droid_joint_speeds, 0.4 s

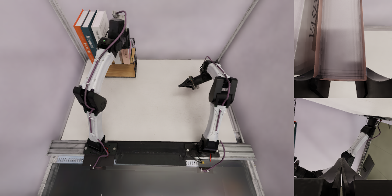R joints -6 135 110 -92 -57 43, 383 -191 130, -14 85 -50, -92 -30 -26, 0. L joints -18 119 136 -42 -17 -7, 549 175 331, 90 2 -44, 1 -100 -3, 38. Camera -122 16 845, 50 2 -87, 2 -100 -1

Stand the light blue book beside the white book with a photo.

[0.00, 0.00, 0.00, 0.00, 0.00, 0.00, 1.00, 0.00, 0.00, 0.01, -0.01, 0.00, 0.00, 0.69]
